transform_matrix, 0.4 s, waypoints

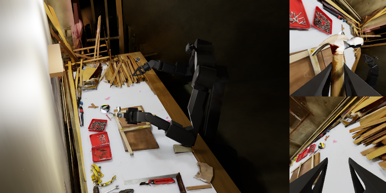R 506 -290 153, 81 35 -47, 8 -86 -51, 53. L 460 235 152, 55 -65 -52, 3 -61 79, 26. Camera 153 1562 1228, 12 -82 -56, -99 -14 0
right matrix: 0.581 0.080 0.810 0.506 -0.378 -0.855 0.355 -0.290 0.721 -0.512 -0.467 0.153; gripper: 0.053
left matrix: 0.834 0.029 0.551 0.460 0.451 -0.611 -0.650 0.235 0.318 0.791 -0.523 0.152; gripper: 0.026

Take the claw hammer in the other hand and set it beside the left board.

right matrix: 0.573 -0.052 0.818 0.527 -0.094 -0.996 0.003 -0.398 0.814 -0.078 -0.576 0.148
left matrix: 0.819 0.180 0.544 0.403 0.412 -0.845 -0.342 0.348 0.398 0.504 -0.766 0.132; gripper: 0.000
